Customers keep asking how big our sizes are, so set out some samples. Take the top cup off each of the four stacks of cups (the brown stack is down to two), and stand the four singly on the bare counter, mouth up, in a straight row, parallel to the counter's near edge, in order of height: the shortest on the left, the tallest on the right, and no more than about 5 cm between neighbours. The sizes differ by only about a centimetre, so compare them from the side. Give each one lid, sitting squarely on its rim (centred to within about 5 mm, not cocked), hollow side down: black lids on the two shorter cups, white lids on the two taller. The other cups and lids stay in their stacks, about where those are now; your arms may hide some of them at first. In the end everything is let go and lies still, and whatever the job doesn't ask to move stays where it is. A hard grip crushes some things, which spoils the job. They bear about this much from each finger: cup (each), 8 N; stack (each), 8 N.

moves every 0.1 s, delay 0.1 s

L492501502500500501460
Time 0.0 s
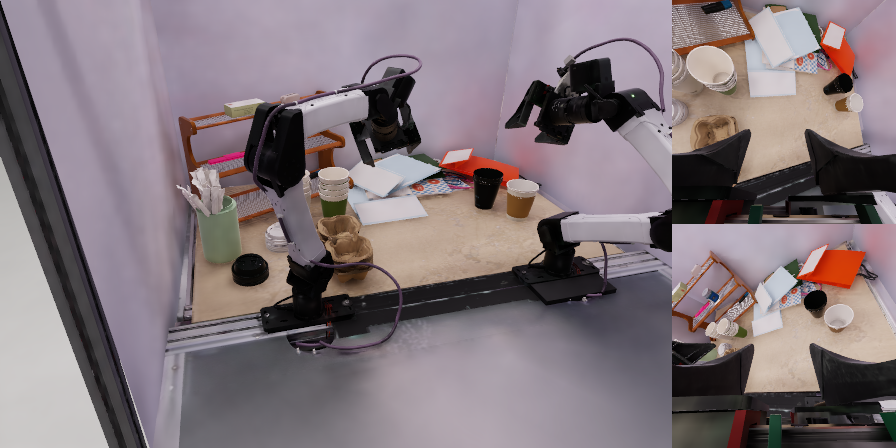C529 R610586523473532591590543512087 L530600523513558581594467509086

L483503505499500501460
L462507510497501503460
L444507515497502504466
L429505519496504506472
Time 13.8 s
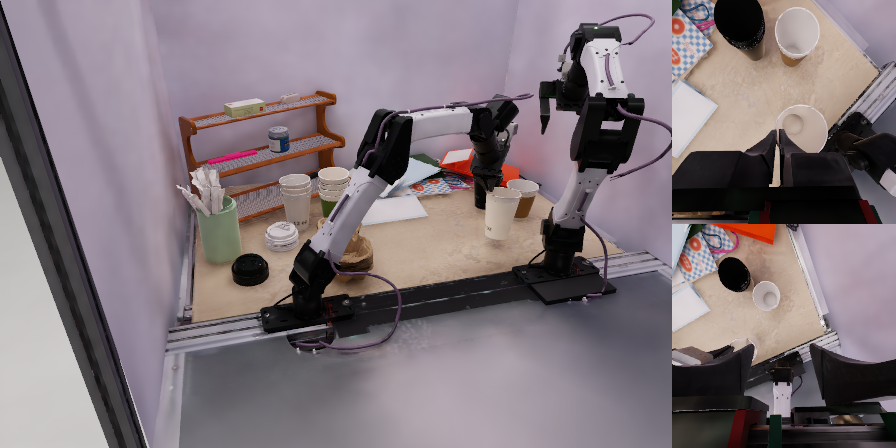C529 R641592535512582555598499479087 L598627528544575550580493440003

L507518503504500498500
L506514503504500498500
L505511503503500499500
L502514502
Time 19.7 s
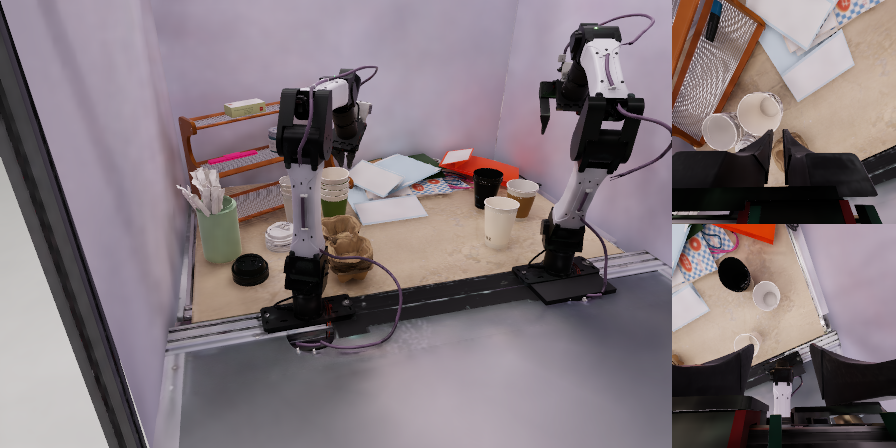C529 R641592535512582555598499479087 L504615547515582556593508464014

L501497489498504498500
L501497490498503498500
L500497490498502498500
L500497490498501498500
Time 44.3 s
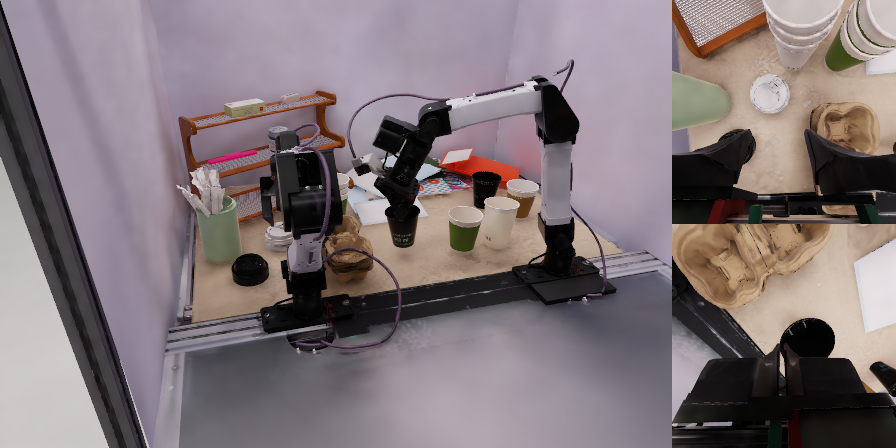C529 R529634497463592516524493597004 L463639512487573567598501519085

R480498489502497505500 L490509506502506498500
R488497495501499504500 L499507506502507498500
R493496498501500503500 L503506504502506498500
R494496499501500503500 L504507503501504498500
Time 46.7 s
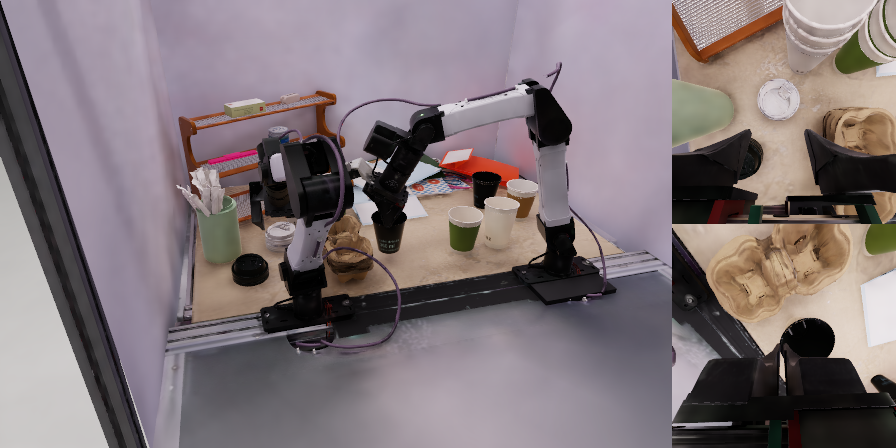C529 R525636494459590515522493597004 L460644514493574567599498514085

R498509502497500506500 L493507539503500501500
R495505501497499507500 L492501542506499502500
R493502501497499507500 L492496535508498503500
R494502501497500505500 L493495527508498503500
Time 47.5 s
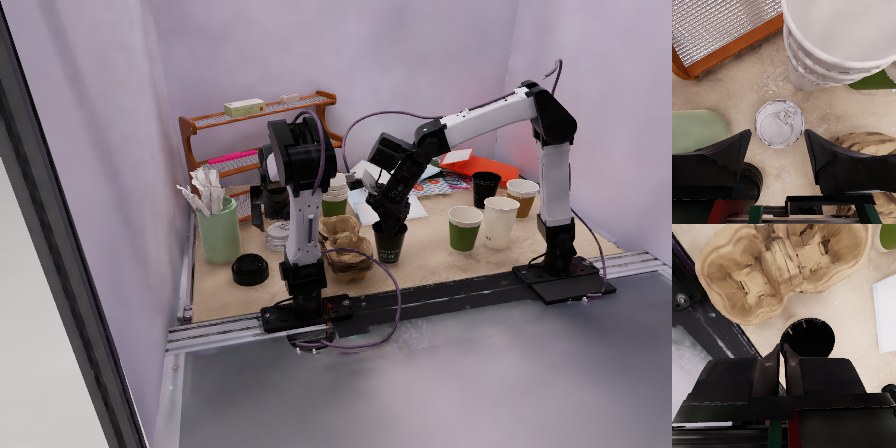C529 R525642493456588514521495598004 L458650526492573568599499512085

R497497502498500502500 L500506504
R498496502498500502500 L501505502
R498497502498500502500 L501502502
R498497502498500502500 L502501502
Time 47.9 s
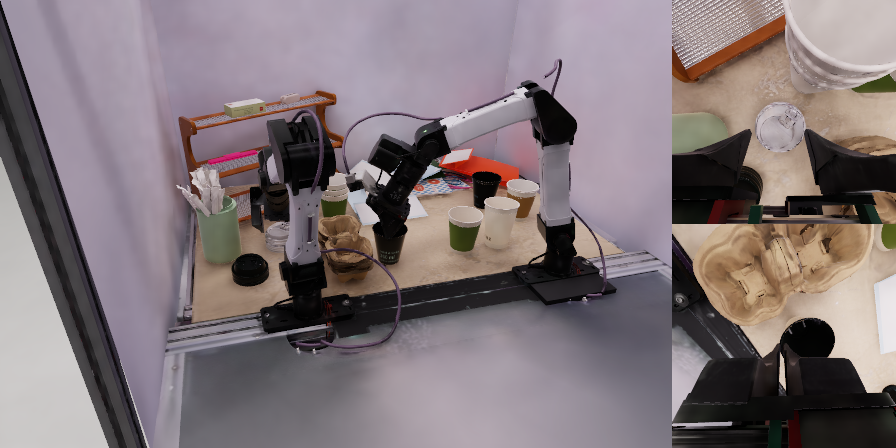C529 R525642493455588514521495598004 L458651526492572569599499513085

R498497502 L502502501
R499497501 L502502501
R499497500 L501502501
R500498499
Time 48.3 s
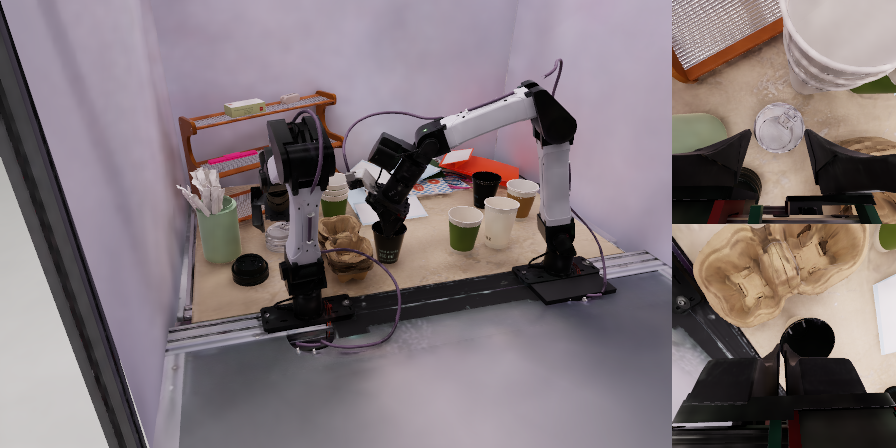C529 R524641494454588513522497597004 L459652527492572569599499513085

hold
hold
hold
hold
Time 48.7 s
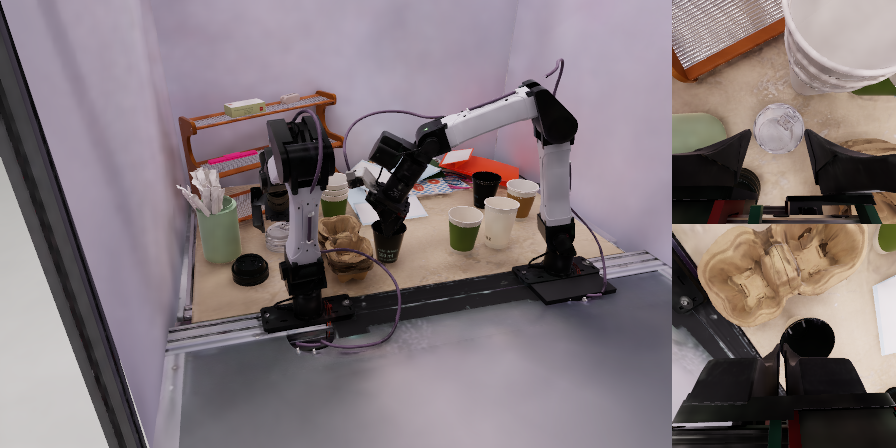C529 R524641494454588513522497597004 L458652527491572569599499514085

R500501500500500500511 L501500499499501500495
R500501500500500500511 L501500499499501500495
R500501500500500500509 L501500499500501500495
L500500499500500500495
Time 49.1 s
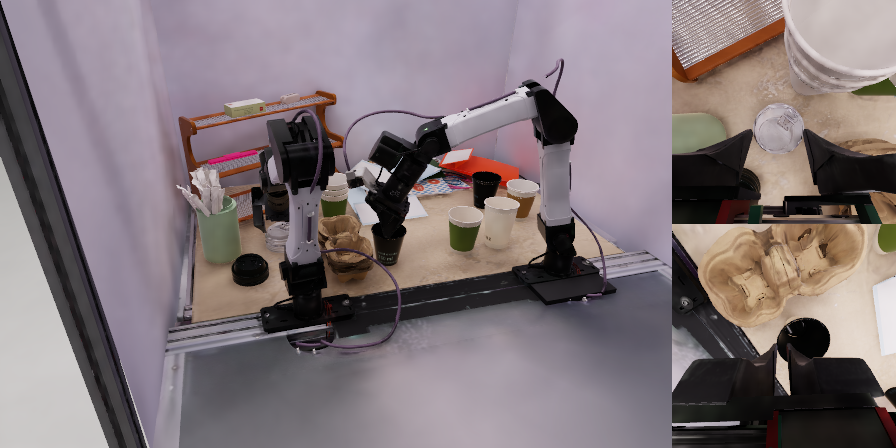C529 R524641494454588513522497597014 L458652527491572569599499514080

L500500499499500500495
L500500499499500500495
L500500499500500500495
L500500499500500500495
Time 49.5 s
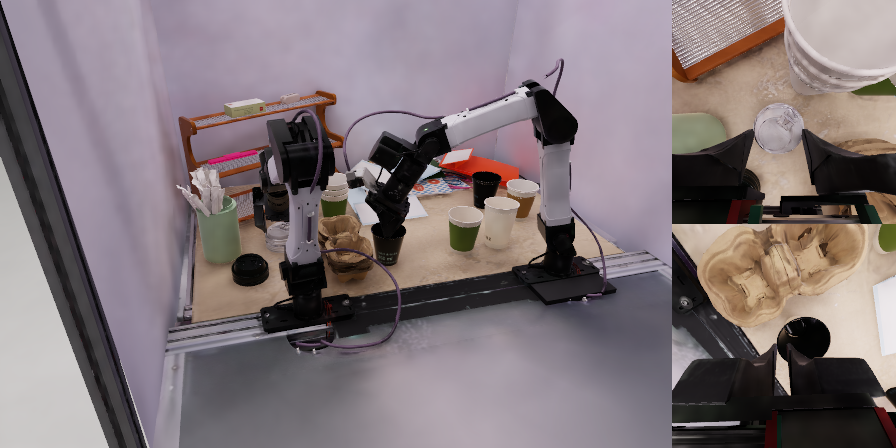C529 R524641494454588513522497597014 L458652527491572569599499514074

L500500499500500500495
L500500499499500500495
L500500499499500500495
R500498500 L500497500500500500508
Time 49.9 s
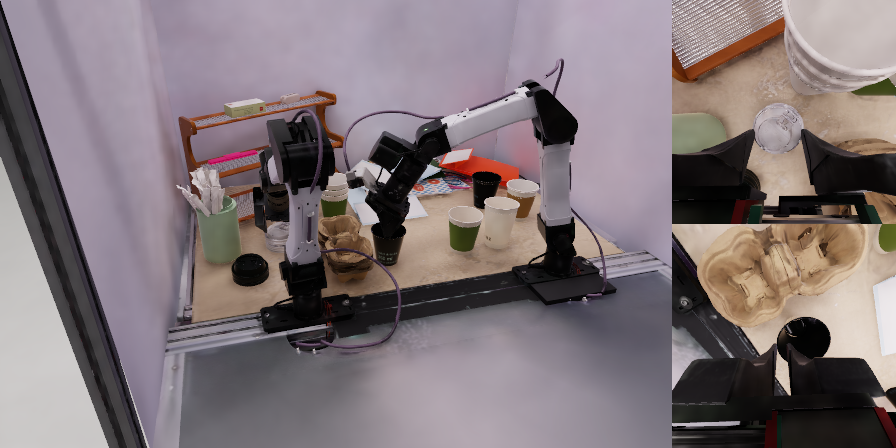C529 R524641494454588513522497597014 L458652527491572569599499514073

R500495500 L500494500
R500489500 L500485500
R500482500 L500476500
R505472503500502499500 L506464498500503500500
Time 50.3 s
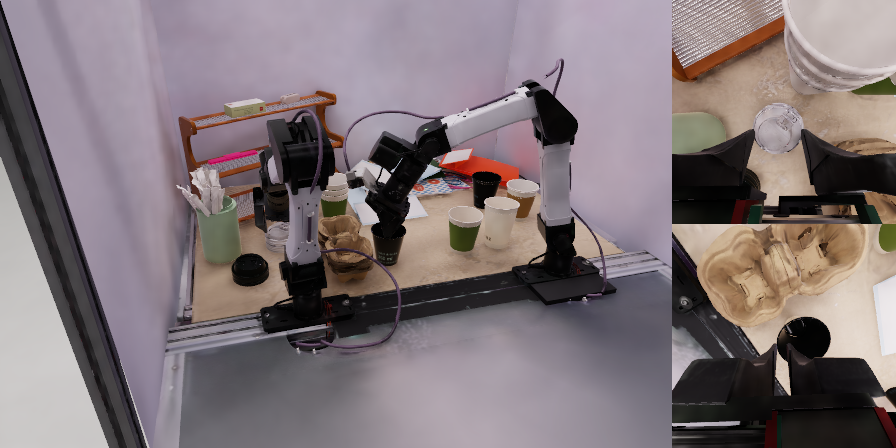C529 R525641494455588513522497598014 L459651526492573567599498514073

R508462505500504500500 L512453499502505500500
R525460515500509500500 L534451493502510501500
R543463522499514499500 L555455487502514500500
R562474532499520497500 L573466480500517500500
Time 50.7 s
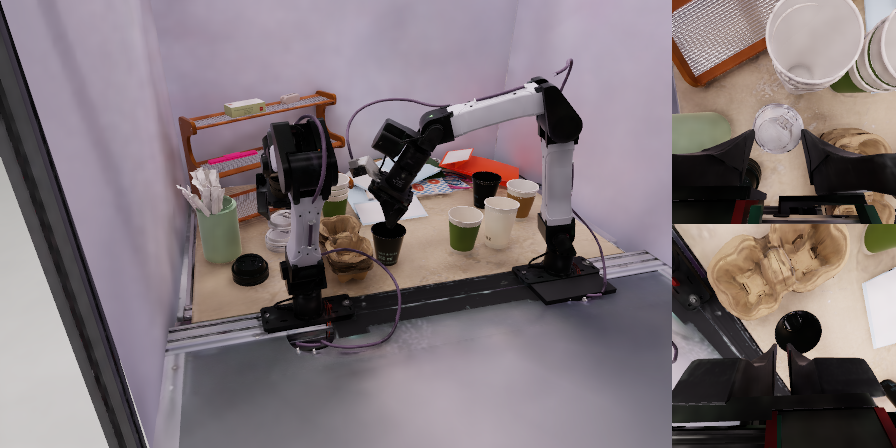C529 R528631497453587515526498597014 L467639525497572570600499504073

R574486536499524495500 L577473477499517499500
R582501537498527492500 L576479479499516499500
R582507537498529491500 L574481482499515499500
R581509538498531491500 L574480487501515499500
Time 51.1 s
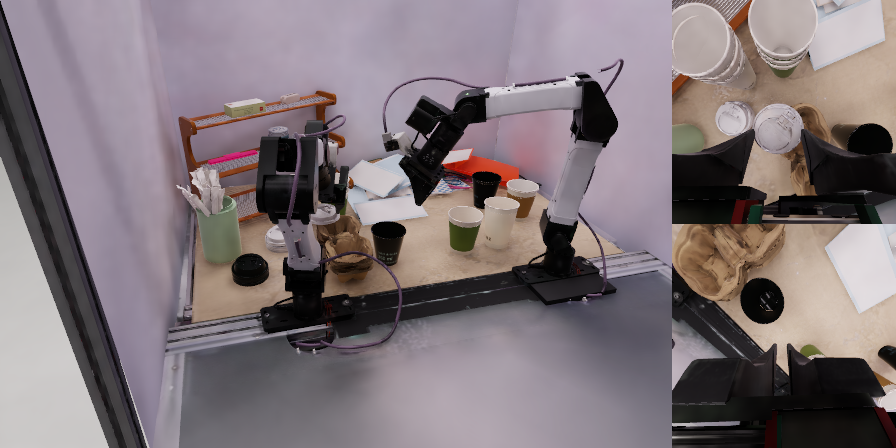C529 R551625508458587524548499588014 L494634517516573566597499478073

R580509537498532492500 L575478492502515499500
R580509537497532492500 L576477497502516499500
R581509536496532492500 L577480501501516499500
R581509535495531492500 L578480504501517499500
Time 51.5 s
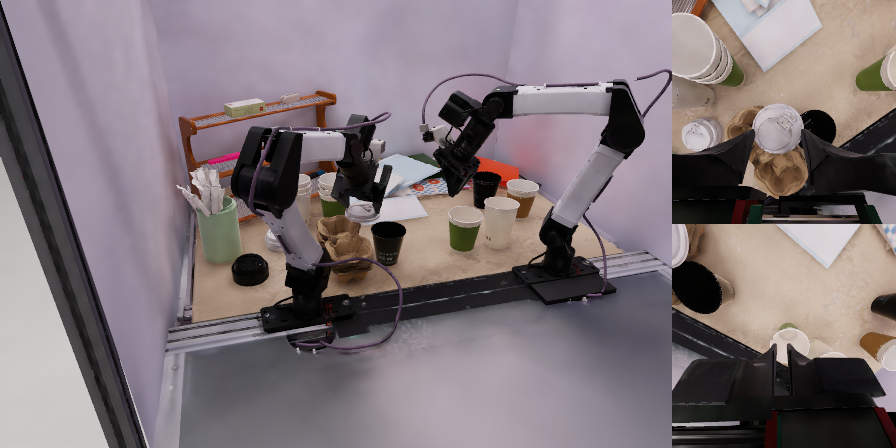C529 R575625522470588536575499567014 L520630513531574560589499455073

R580510532494530493500 L579479505502518498500
R578511529493527493500 L581478507503518497500
R576511527492525494500 L583477508503519497500
R574511527492523495500 L586476510503520496500
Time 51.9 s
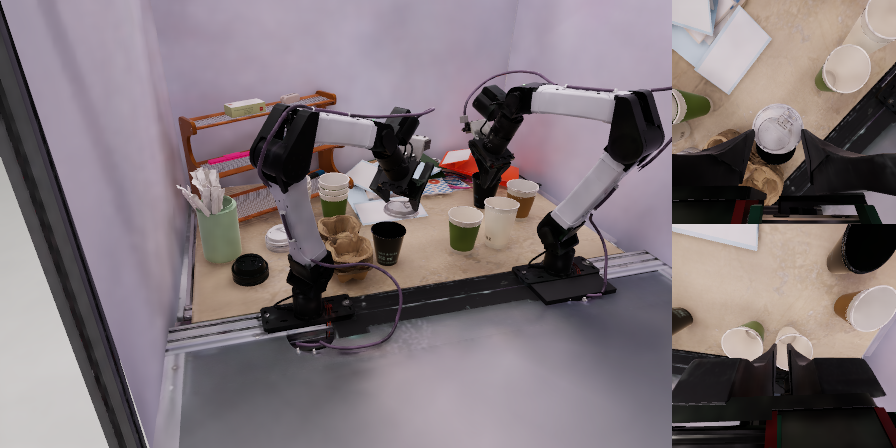C529 R601626535488590542594497534014 L545627512542575551577500437073

R573511527492521496500 L589475511503521496500
R569512528491518497500 L588476509502521497500
R566512530492516499500 L587478506502521498500
R558506532495512500500 L577482504501518499500
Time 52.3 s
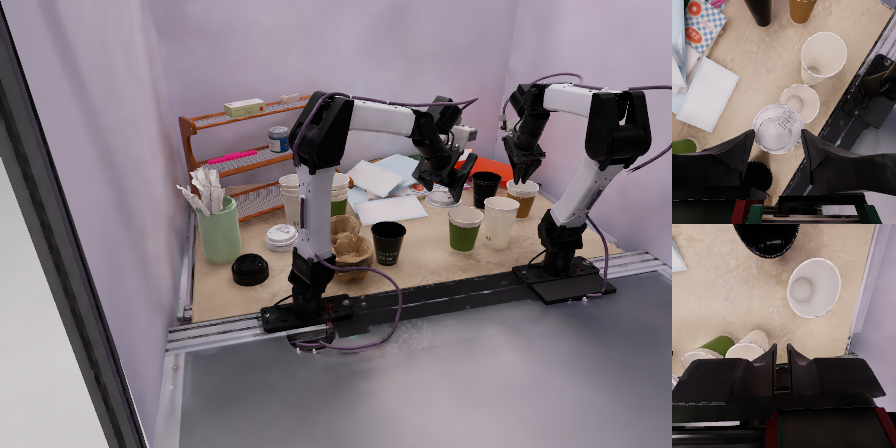C529 R627630542502593536600495506014 L573621516553573543564499423073

R552500535499510500500 L567486502500516499500
R538497531500505500500 L548489501499512500500
R528498526500503501500 L535491500499510500500
R514499517 L518493498500507501500
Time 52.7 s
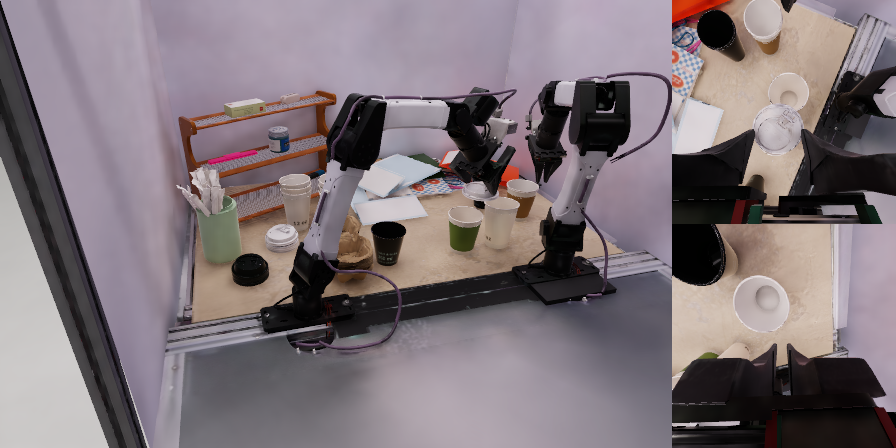C529 R642631549507594534600495494014 L592619517559572537554499416073

R505498512 L509494497500505500500
R500498509 L503496497500503500500
R499497508 L504495498
R499498508 L504494499500503499500
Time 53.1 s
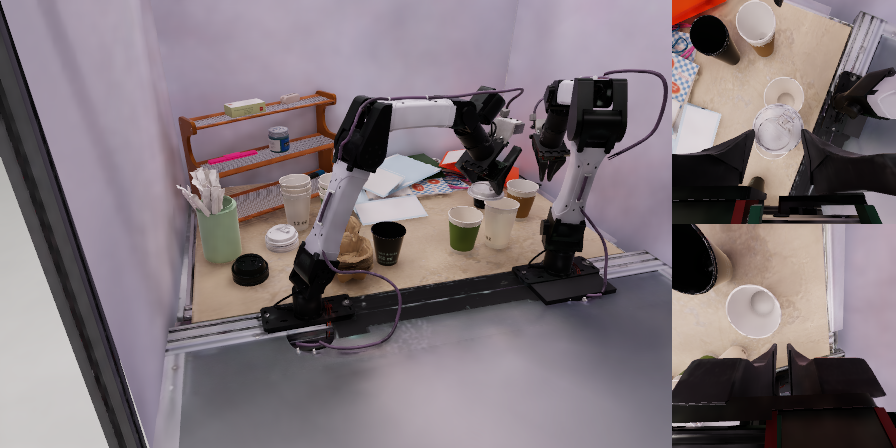C529 R643631550506594534600495494014 L593619517558573535553499415073

R500498508 L505494499501503499500
R500499506 L505494499
R499501502 L504497500
L502499500
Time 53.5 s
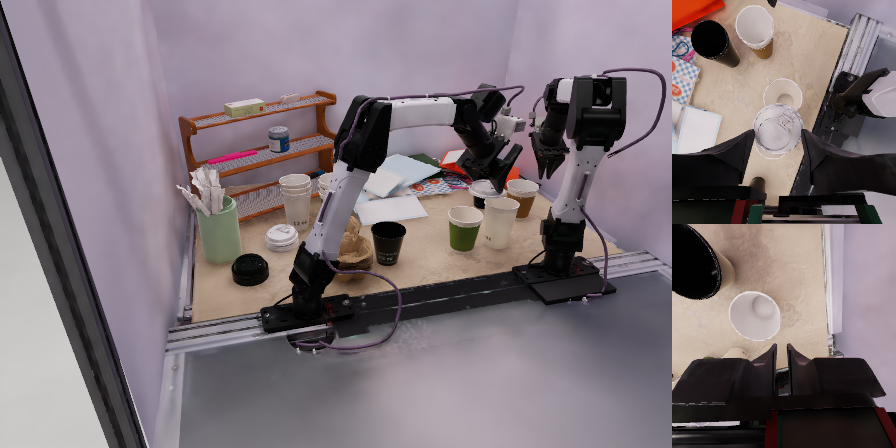C529 R643631553505594535600496495014 L594617517560573534551499414073

hold
hold
hold
hold
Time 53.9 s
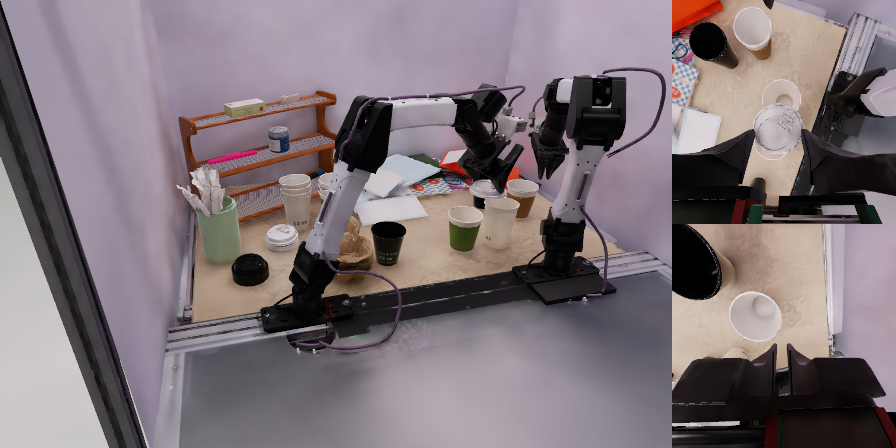C529 R643631553505594535600496495014 L594618517560573534550499413073

hold
R500503503 L505502502
R500506508 L511504505
R501512516 L521509508
R501516523 L528515510
